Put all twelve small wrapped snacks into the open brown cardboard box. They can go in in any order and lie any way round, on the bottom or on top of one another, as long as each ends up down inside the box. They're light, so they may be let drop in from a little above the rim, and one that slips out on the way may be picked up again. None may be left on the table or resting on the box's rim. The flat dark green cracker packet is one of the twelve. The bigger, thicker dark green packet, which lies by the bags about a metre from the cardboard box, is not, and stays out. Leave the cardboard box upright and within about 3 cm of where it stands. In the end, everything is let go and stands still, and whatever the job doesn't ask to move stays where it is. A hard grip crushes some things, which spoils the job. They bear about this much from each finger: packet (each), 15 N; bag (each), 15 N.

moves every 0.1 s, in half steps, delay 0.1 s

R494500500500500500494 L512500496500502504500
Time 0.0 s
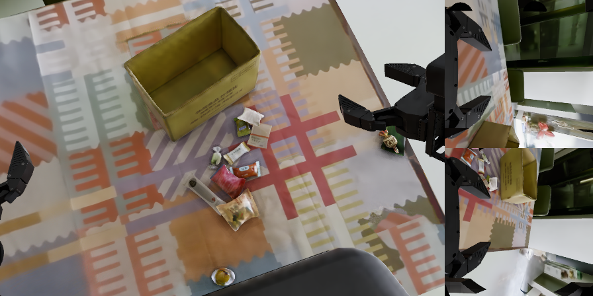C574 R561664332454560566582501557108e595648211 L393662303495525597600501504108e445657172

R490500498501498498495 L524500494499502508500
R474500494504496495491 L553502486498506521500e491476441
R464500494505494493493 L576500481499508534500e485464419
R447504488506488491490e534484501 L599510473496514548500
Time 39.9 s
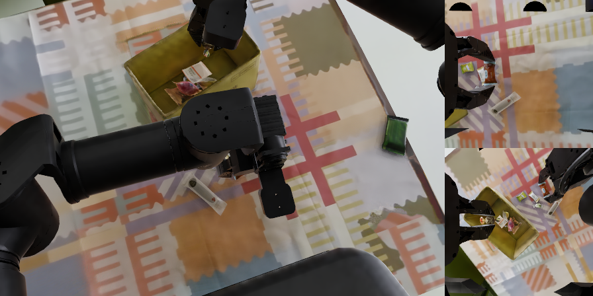C574 R491654346482598502403482518024e579601305 L511691294498600509402500478066e436614262

hold
R500500500500500500519 L500486500
R503500499500502500519 L497470501
R521500502498506499515 L491434512502498494500
R540498503496508499506e536480497 L485406522504496489500
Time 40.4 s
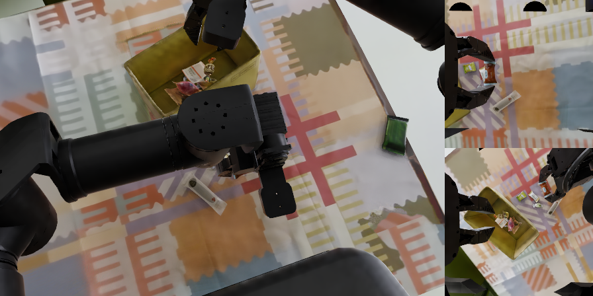C574 R491654346482598502403482519039e580600305 L510687294498600508402500478066e434612262

R571500500494518500500e566476490 L469384546507494483500
R596496497494522498500 L455376560507494481500e436434492
R611508471491526496500 L435392582508492480500e435436485
R610518445488530497500 L426408595509494478500
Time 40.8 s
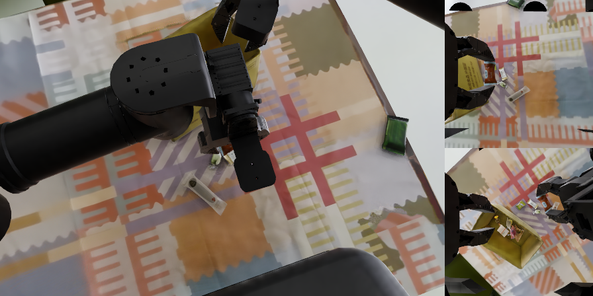C574 R506653345483598499407484532042e593597302 L503665303510599511404512475066e424603261

R581536414488532497500 L408438608506490479500
R553548394491530496500 L406458613506490479500
R512566382489526496500 L413482601505492483500
R489576386487528495500 L422496589503492486500
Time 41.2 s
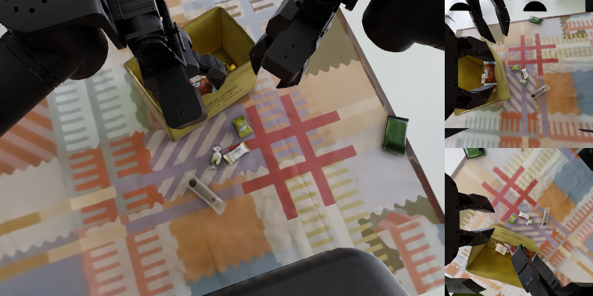C574 R520661328484599496417488554042e610598293 L486654323524596516408528472066e416596258

R463582397487528495500 L447502563501494492500
R446584408489526496500 L467502541
R443576428491522496500 L488500519
R447566443491518496500 L497500507
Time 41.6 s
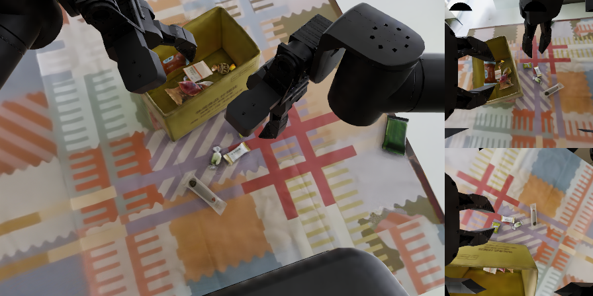C574 R513677311486599492431496572042e605606293 L476654334529594518411533470066e419594260

R462544466494512498500
R477528478496506499500
R491512494
R497506497
